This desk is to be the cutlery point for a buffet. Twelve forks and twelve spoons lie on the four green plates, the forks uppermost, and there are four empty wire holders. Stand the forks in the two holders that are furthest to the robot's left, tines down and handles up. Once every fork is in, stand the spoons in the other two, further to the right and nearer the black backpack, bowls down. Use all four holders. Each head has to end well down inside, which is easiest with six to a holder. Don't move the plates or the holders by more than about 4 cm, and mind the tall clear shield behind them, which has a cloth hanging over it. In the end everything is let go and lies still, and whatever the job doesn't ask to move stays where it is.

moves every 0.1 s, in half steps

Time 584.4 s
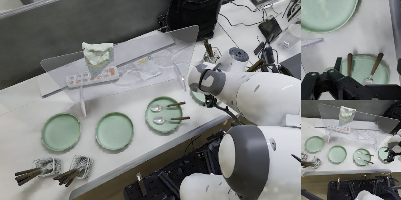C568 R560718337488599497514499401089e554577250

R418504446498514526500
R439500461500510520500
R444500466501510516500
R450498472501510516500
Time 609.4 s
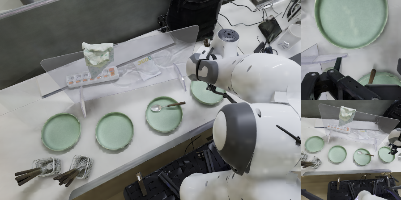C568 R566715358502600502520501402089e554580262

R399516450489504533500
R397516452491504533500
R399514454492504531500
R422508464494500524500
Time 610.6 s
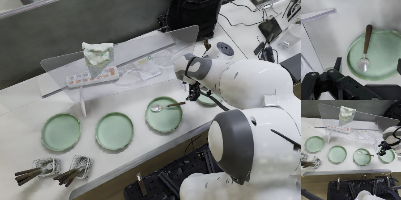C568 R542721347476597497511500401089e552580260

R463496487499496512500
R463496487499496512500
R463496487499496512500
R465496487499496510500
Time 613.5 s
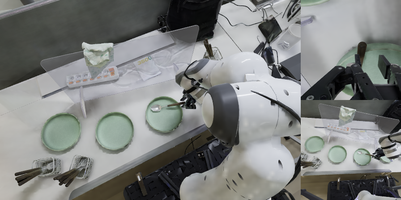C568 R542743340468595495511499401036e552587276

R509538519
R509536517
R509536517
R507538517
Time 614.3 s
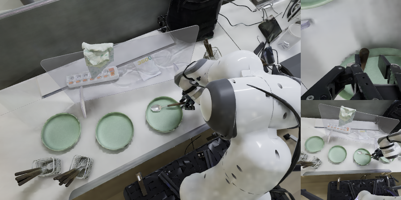C568 R542748340468595495511499401036e553590280

R509518515
R509518515
R507518513
R505514508
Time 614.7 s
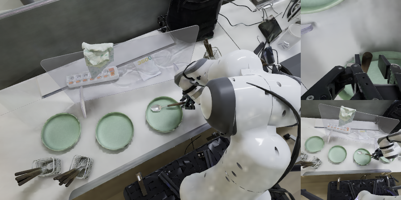C568 R543749342469595496511500401036e553591282

R504508504
R500502502
hold
R498496500
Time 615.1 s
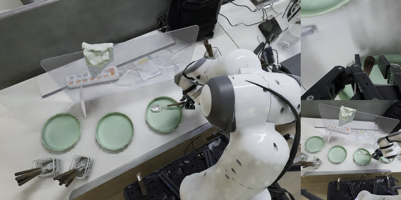C568 R543751343469595496511500401036e553592283

R500496498
R500496498
R500496498
R500496498
R500496498
R500496498
R500496498
R500496498
R500496498
R500496498
R500496498
R500496498
R500496496
R500498496
R500500494
R500500494
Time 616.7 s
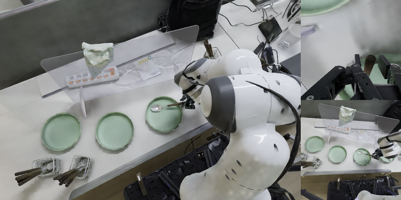C568 R543750343469595497511500401036e553592283

R500500496
hold
hold
hold
R500500500500500500464
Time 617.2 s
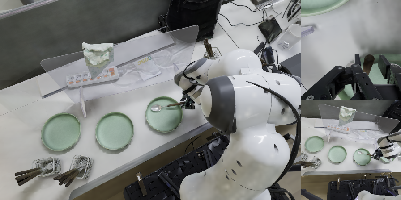C568 R543750342469595496511500401034e553592283

R500500500500500500464
R500500500500500500467
R500500500500500500478
R500500500500500500485
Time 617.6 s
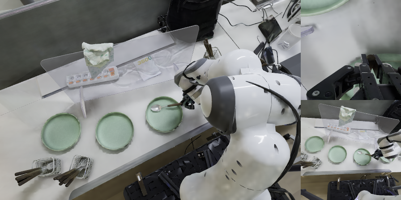C568 R543750342469595496511500401015e553591282

R500500500500500500485
R500500500500500500485
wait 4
R500492500
R500484500
R500468500
R502456500
R506438498498498498490
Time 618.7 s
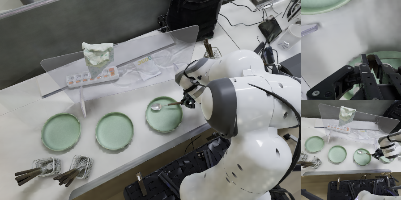C568 R544747343469595498511501401015e553590280

R512424499498498496490
R526418504497498490490
R538416507499496486490
R553424512500496480490
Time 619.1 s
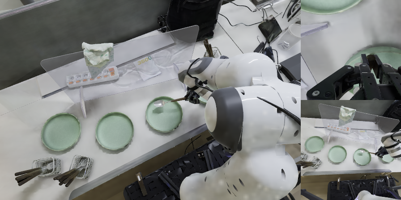C568 R547737345472596498513502401015e553585273

R561432515500494478490
R567442515500494476490
R571448519500494476490
R572452524500494474490
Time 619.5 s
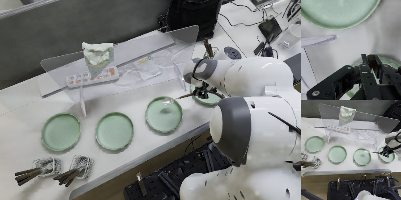C568 R559727348485599499518502402015e554582265

R574454530500494474490
R574452536500492472490
R573452538502492472490
R575452540502494472490
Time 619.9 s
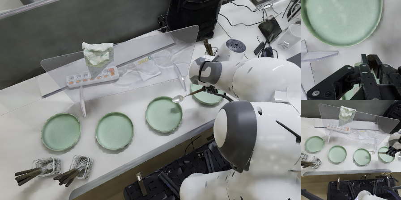C568 R570720352498600501524502403015e555580262

R575452540502494470490
R577452542504494470490
R577450542504494470490
R577450542504494470490
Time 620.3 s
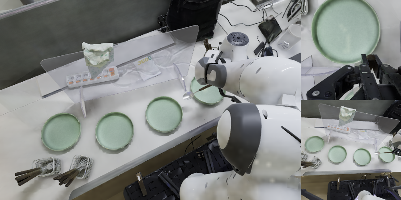C568 R581713357511599505528502404015e556580260

R577450544504496470490
R577450544506496470490
R579450544506496470490
R579450546506496470490
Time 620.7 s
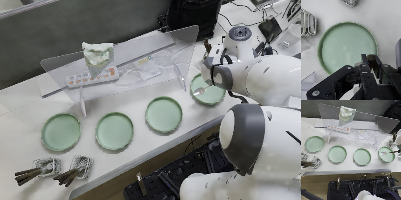C568 R592706362524597509532501405015e557579259

R581448546508496471490
R581450548508496471490
R580450550508494471490
R580452552510494469490
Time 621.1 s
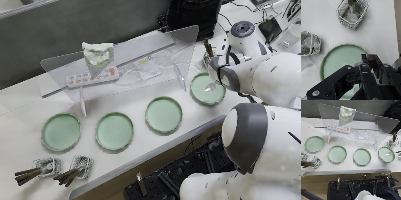C568 R603698367536592514536500407015e558579259

R582454554512494469490
R584458558514494469490
R584462560514494469490
R587468565514494469490
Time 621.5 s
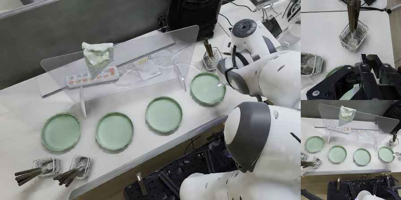C568 R612691371547586520540500408015e559579258

R587474569515494467490
R591482573517494467490
R589490573517494467490
R567500563514494475490
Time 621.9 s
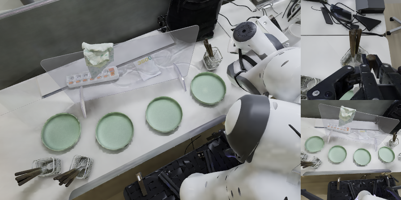C568 R625686377559576528543500410015e560581262

R562506561512496479490
R556508558509496483490
R554508558509496485490
R546510552509496487490
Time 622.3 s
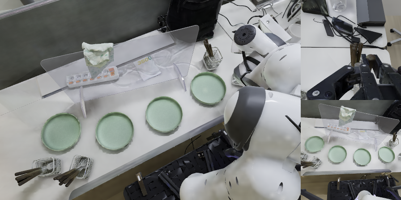C568 R632685381564570531544499410015e561582266

R542512549507496488490
R537514545507498490490
R533514543505498492490
R531514540504498494490
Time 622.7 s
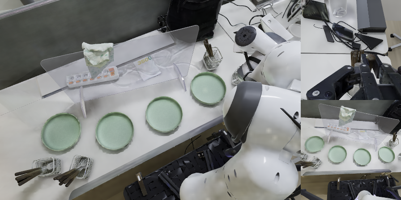C568 R636686384566567532545499411015e561584270

R529514538504496494490
R529516536504496494490
R529516534504498494490
R526516534504498496490
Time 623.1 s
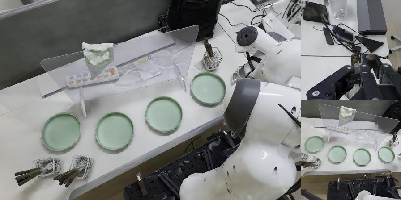C568 R638686385567567533545499411015e562585272

R520514532
R514514529
R512512527
R510512527
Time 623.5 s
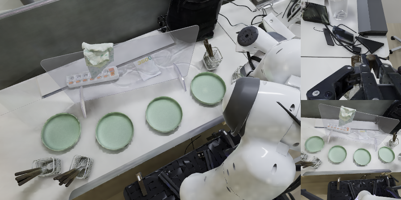C568 R639686386567566533545499411015e562586273

R510512527
R510512523
R509510517
R505504510
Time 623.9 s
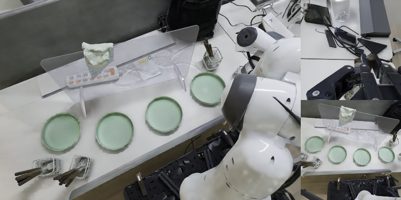C568 R640688389567565535546500411015e562587276

R502500504
R500496500
R498494496
R498496496
R496496494
R496496494
R496496494
R496496494
R496496494
R496498494
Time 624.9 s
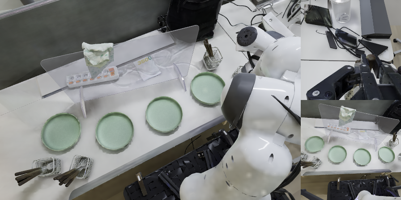C568 R641688390568565535546500411015e562588276

R496498494
R496500494
R496502494
R496502494
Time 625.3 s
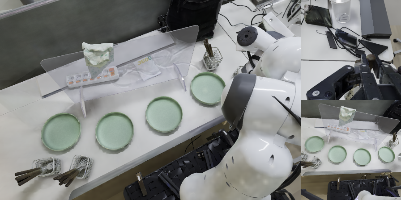C568 R641688390567565535546500411015e562588276

R498502496
hold
hold
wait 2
R496516502
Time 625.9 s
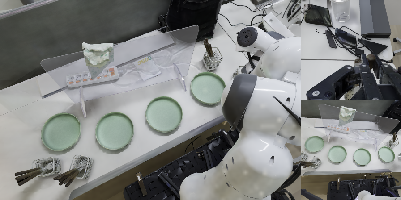C568 R641688389567565535546500411015e562587276

R494532502
R492546501
R492558503
R492564505
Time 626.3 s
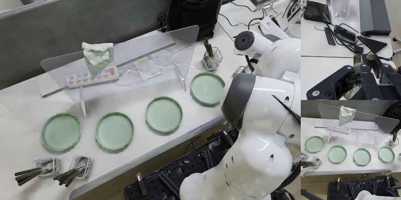C568 R639692387567565535547499411015e562588277

R493566510
R495552512
R499546512
R501538512
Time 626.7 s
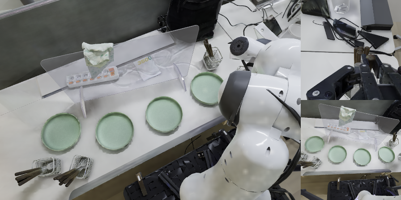C568 R638699387567566534546499411015e562590280

R503534512
R503532512
R503530514
R505528514
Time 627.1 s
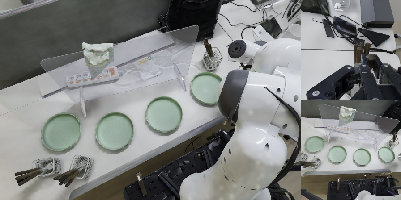C568 R637703386567566534546499411015e562591281

R505528514
R505530514
R507524515
R507520517
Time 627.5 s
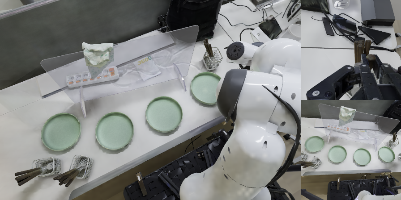C568 R636705386567566534546499411015e562592282

R509514517
R509512517
R511510517
R511510517
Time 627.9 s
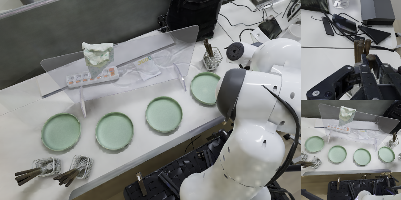C568 R636706386567566534546500411015e562592283

R509510517
R507506517
R503504512
R502500506
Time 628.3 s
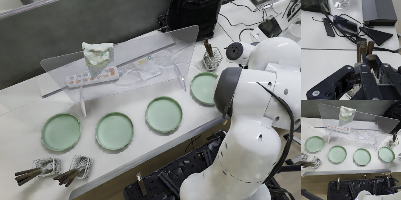C568 R637707388567565535546500411015e561594285

hold
R502496498
R502496496
R500496496
R500496496
R500496496
R500496496
R500496496
R498496496
R498496496
R498496498
R498496498
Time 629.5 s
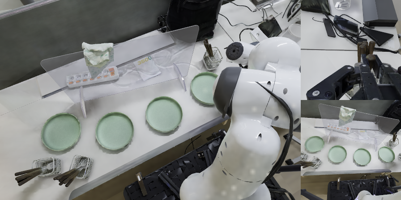C568 R638707388567565535546500411015e561594286

R498498496
R498498496
R498500496
R498502496
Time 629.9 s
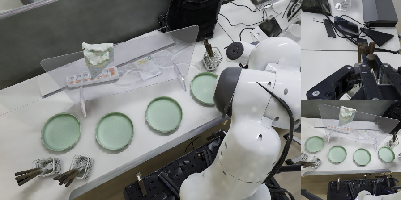C568 R638706389567565535546500411015e561594285

R498502496
R498502496
R498502496498500500515
R498502496498500500515
R500502496500500500515
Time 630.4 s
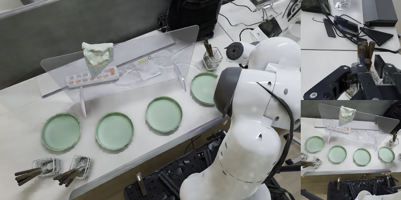C568 R637707388567565535546500411027e561594285

R500500498500500500507
hold
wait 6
R494488498
R488476495
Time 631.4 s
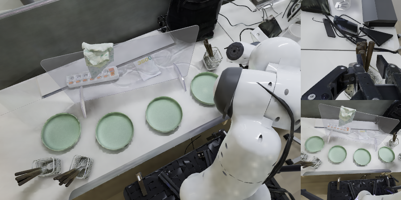C568 R637706388567565535546500411030e561593284

R479454490
R469436484
R461422479
R456416473
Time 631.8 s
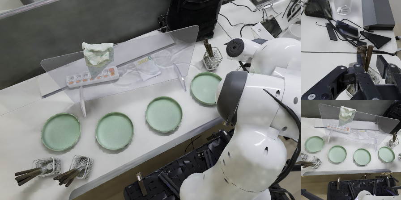C568 R635697387568564536546501411030e560589278

R450416468496500502524
R448420466496500502524
R445424464496500504540
R445428464496502504538
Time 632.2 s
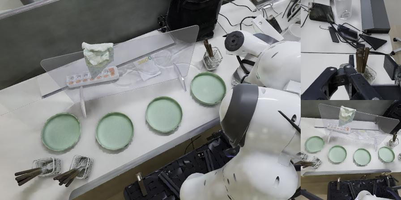C568 R628684384568564536546501411058e559583267

R448440466496502504535
R454450470496500504526
R464468475498500504516
R473480480498500504506
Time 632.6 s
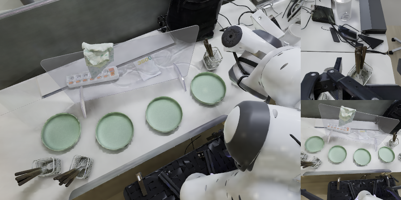C568 R623676381568563536546501411089e559579259

R483492487
R488500493
R492504497
R494506500
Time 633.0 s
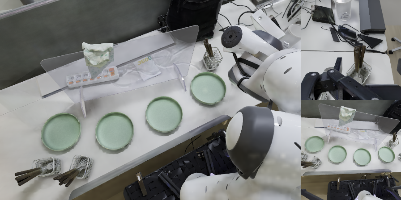C568 R622674379568563536546501411089e559578256

R494506502
R494506502
R498504502
hold
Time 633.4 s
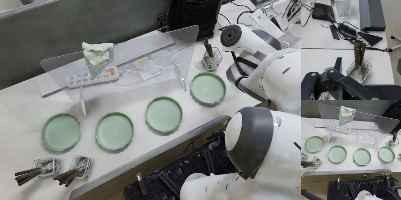C568 R620675379567565535546500411089e558578256

R504502500
R504502502
hold
hold
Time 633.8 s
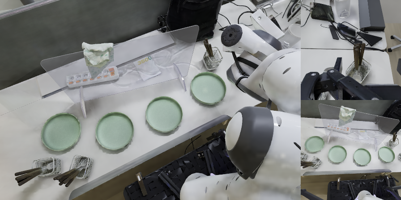C568 R621675379568565535546500411089e558578256

hold
hold
hold
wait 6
R502498504
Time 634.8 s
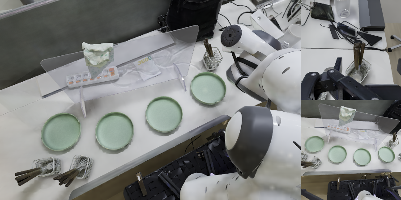C568 R621675379568565535546500411089e558578256

R502498504
R502498504
hold
hold
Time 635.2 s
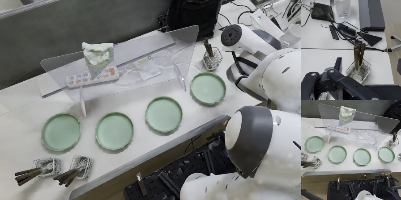C568 R621675379568565535546500411089e558578256

hold
hold
hold
hold
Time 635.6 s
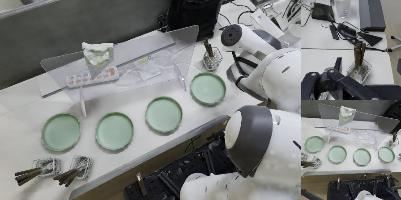C568 R621675380568565535546500411089e558579256

done
